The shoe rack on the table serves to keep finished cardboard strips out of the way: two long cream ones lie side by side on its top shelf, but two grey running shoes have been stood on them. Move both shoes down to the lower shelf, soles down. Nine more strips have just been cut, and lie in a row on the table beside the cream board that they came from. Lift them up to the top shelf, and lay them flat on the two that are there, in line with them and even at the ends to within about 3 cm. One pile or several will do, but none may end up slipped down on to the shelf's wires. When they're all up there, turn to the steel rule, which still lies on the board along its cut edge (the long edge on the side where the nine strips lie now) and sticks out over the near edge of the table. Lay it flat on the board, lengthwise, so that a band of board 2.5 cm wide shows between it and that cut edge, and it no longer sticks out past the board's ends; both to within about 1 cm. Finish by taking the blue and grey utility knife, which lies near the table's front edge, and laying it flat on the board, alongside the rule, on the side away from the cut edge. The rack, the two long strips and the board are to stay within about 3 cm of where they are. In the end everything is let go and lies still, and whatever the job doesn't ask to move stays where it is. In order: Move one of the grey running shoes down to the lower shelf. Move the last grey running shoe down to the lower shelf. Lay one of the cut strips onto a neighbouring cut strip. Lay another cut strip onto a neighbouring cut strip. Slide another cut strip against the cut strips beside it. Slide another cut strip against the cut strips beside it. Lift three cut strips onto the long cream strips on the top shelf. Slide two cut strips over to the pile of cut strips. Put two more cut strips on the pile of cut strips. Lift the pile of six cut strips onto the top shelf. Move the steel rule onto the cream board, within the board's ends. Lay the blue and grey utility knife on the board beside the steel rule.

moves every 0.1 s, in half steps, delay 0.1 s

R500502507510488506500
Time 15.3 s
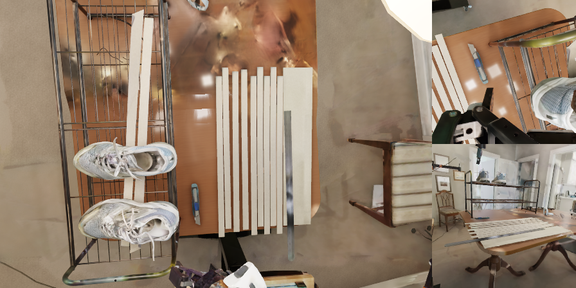C598 R507669165470595492408472526088e564602056

R499504513520476510500
R497504520528466515500
R498504518533462518500
R498502515535460520500
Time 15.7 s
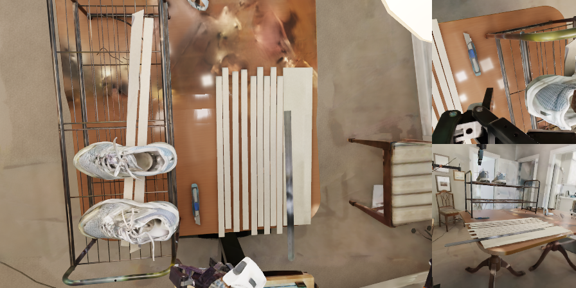C598 R506670168467594497406467513088e564602055

R499500513535460520500
R498500511537460521500
R497500512537460521500
R497500512537460521500
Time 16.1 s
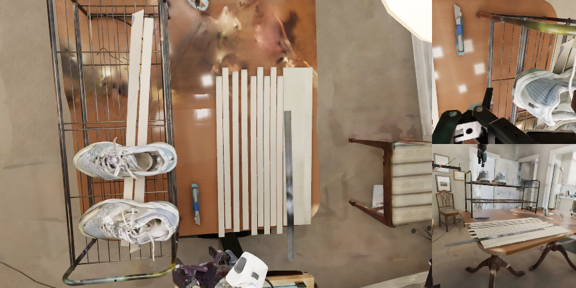C598 R506671172458591504410459488088e566602053

R497500512537460521500
R496500514537460521500
R498500515537460521500
R498500515538460519500
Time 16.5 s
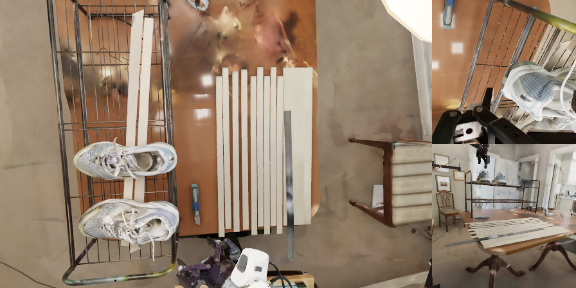C598 R506672175448585510419455463088e568602052

R497498517538460519500
R496498518538458519500
R494500520538458519500
R494502525538460519500
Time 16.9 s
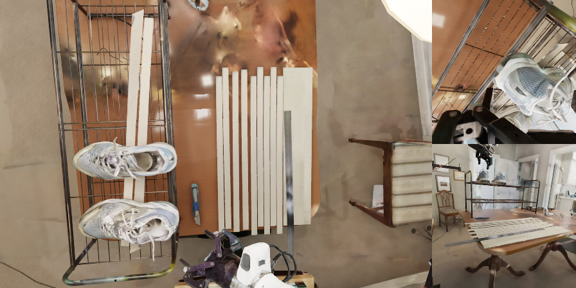C598 R506673177438578512434456439088e570602053

R493504526538460519500
R493504526538460519500
R493504526538460519500
R491502525535458520500
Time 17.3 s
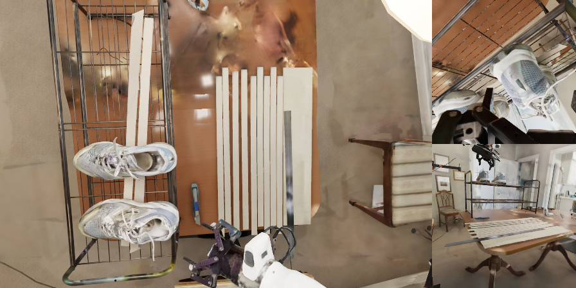C598 R506674180429569512451464420088e571602057

R491498525535458520500
R491494530535456520500
R490494531537456521500
R490494534537456521500
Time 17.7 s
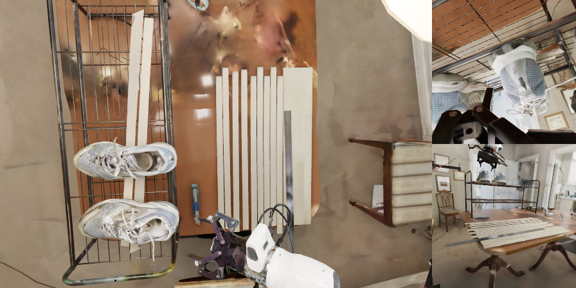C598 R505675182421561508472475407088e570602063

R490496534537458521500
R484498533533460518500
R480500532532464517500
R474502526523474512500
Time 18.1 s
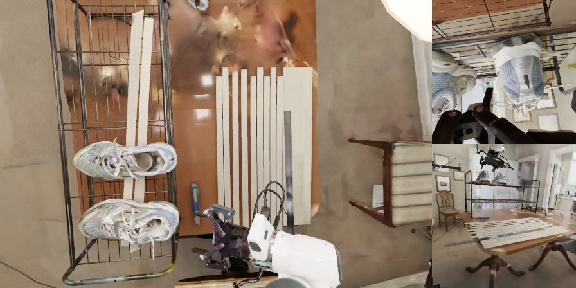C598 R505676185415553501493490401088e569603071

R475502522515482510500
R474500515510488506500
R476496511508492505500
R478494510507494504500
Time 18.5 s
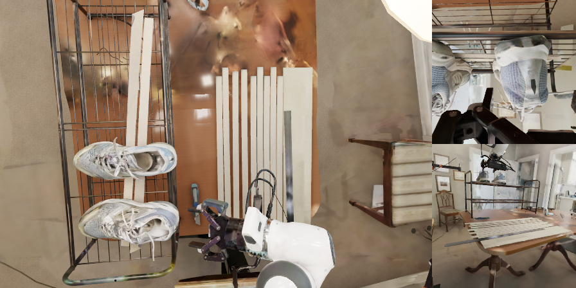C598 R502678187414550497502497400088e567603076

R478494510506494506500
R482494510506496506500
R486494510504496505500
R491492511505496503500
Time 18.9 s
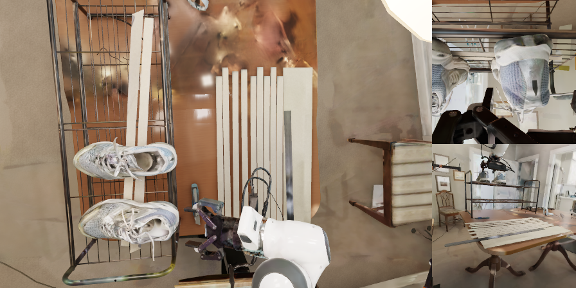C598 R500679187413550496504498400088e566604077

R492490509
R492488509
R492488509
R493492507
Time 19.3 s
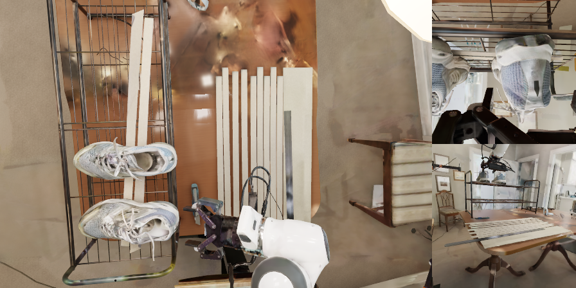C598 R499679187413549496504499400088e566604078

R497496505
hold
hold
hold
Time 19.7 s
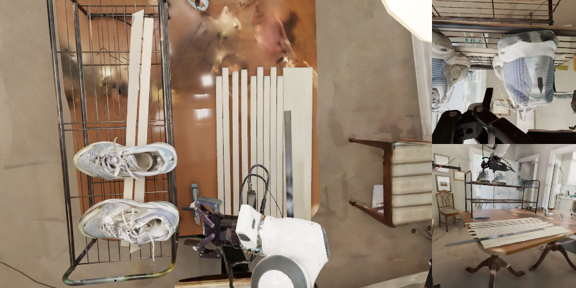C598 R498678188413549495505500400088e566604079

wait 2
R482508487
R462518474497502501500
R447528472
R440538475
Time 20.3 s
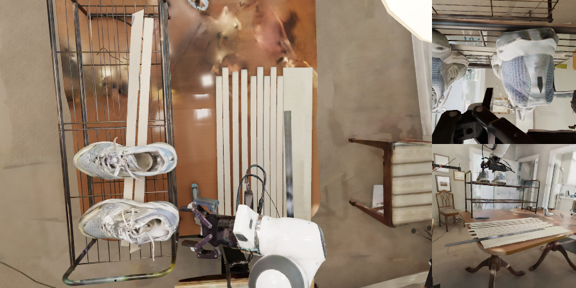C598 R496678187412548494506500400088e565604079

R442540483
R445540489
R457536494502504497500
R466532498502504497500
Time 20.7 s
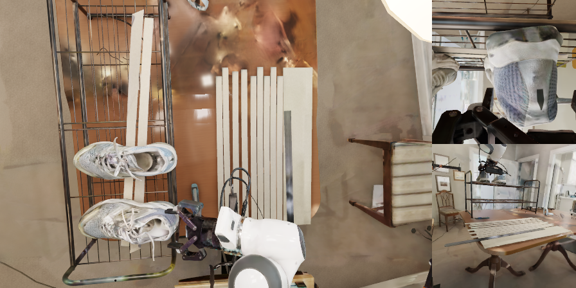C598 R486683184412547494506498400088e563604079

R478526498502504497500
R484520499502504497500
R491514499504504498500
R496510500504504498500
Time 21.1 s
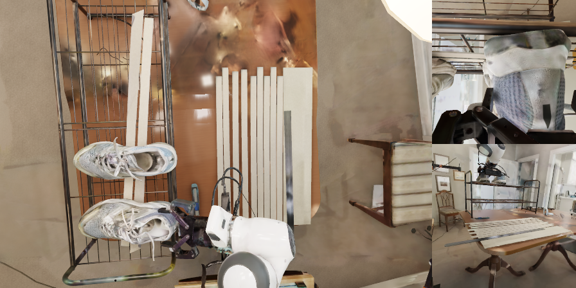C598 R483685184412547494506498400088e562605081

R498510499502504497500
R501510498502504497500
R501510498502504497500
R499508497
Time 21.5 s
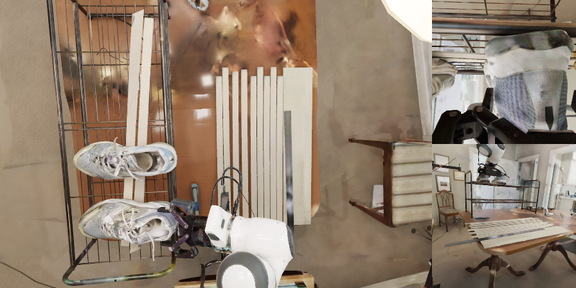C598 R482686184412548494506499400088e562605081

R500504496501502498460
R500500496501502498460
R502496497500502500460
R501496491500500500460
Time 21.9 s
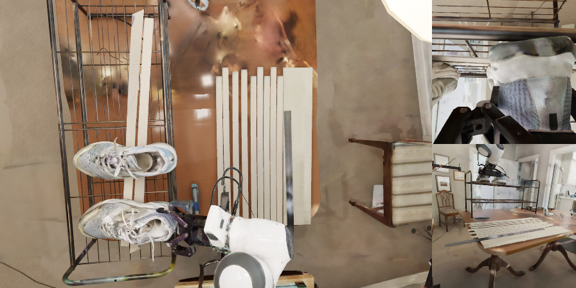C598 R482687185413549496504500400074e561605081

R501496491500500500460
R500496493500500500460
R500490493500498500460
R499482497
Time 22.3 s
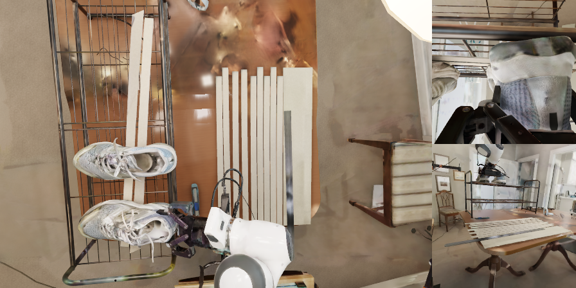C598 R482687184413549496504500400072e562605080

R500472500
R502460501
R502452504
R504446505
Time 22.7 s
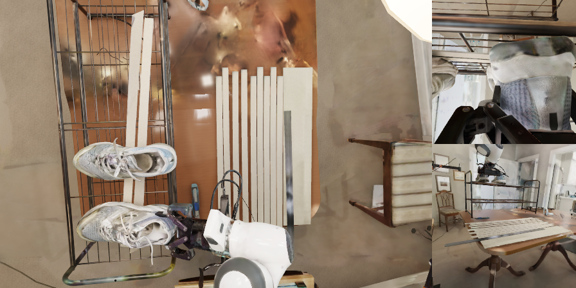C598 R482685183413548497504501400072e562604079

R504456505
R503466507
R501476506
R500484507
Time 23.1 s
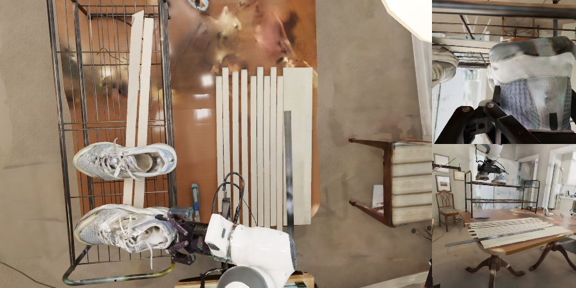C598 R482681183412548497504502400072e563604076

R500486507
R502486508
R502486508
R502490508
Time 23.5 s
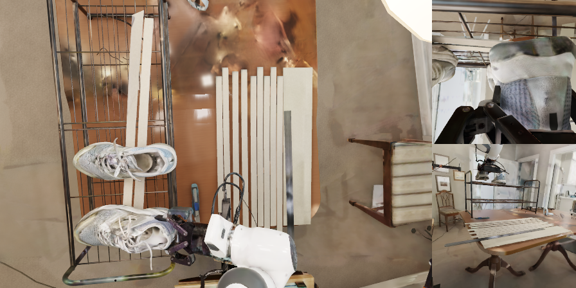C598 R482679183413549496504501400072e563604076

R502496508
R503502507
R503504507
R502506504
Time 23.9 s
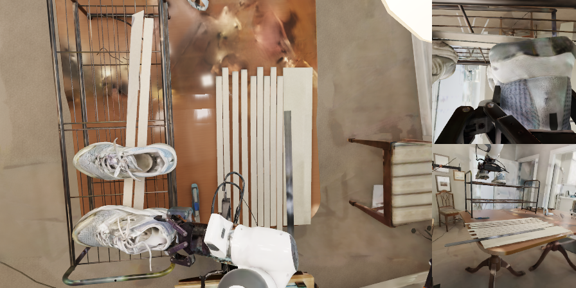C598 R482678183413549496505500400072e563604076

R501504503
hold
hold
hold
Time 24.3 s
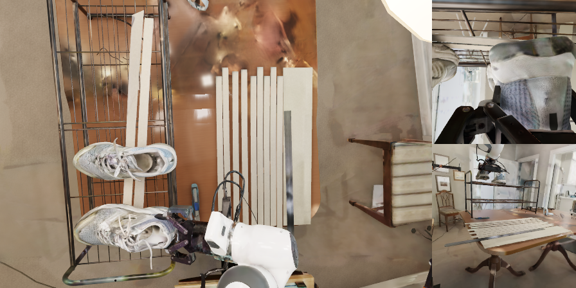C598 R482679184413549496505499400072e563604077

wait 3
R531500500
R560500502
R587498505501500503490
R573496503
R576496503
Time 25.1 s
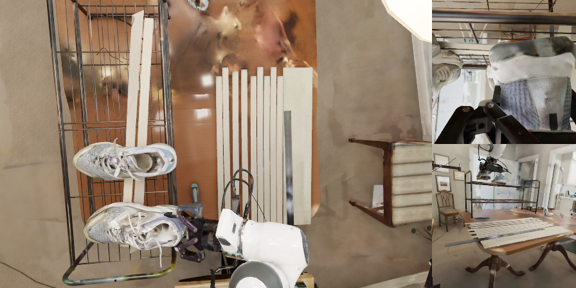C598 R492679186413548495504499400072e565604078

R577496498
R584496498
R566494496
R568492497
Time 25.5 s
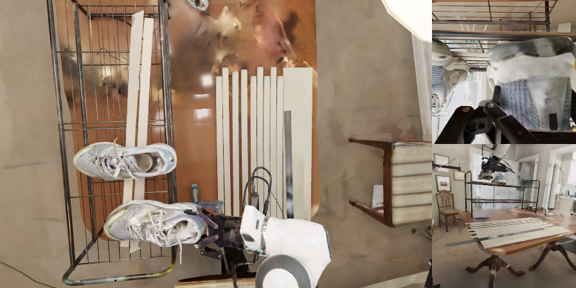C598 R502680186412548495504498400072e567604078

R572492498
R583494500502498504490
R566494501
R569496503
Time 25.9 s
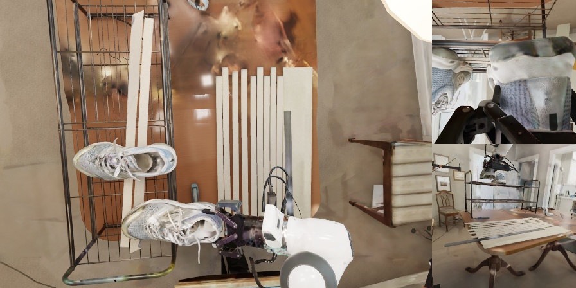C598 R516679187412547496504498400072e569604078

R572500505
R581502506
R563504509
R567504509
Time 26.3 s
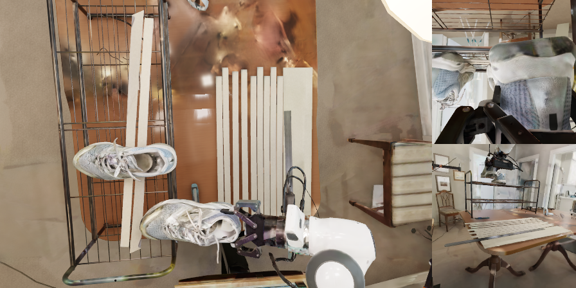C598 R526678187412547496504499400072e570604079

R569504510
R581502510503498502490
R565502510
R568508512
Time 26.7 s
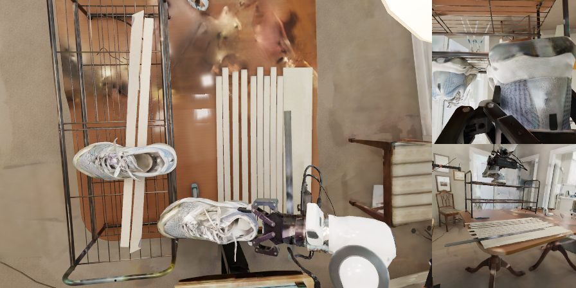C598 R537678188411546496504499400072e572605081

R571516511
R569520510
R555546511
R537568509
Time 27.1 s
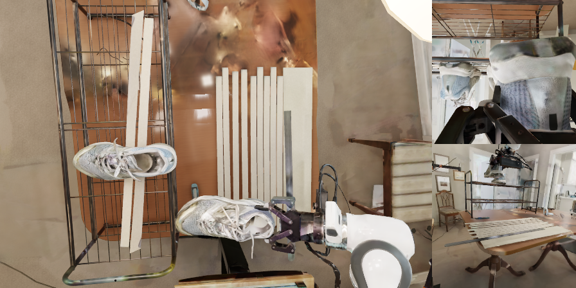C598 R548680188411546497503499400072e573606085

R521576508
R508586505
R501592506
R497596505
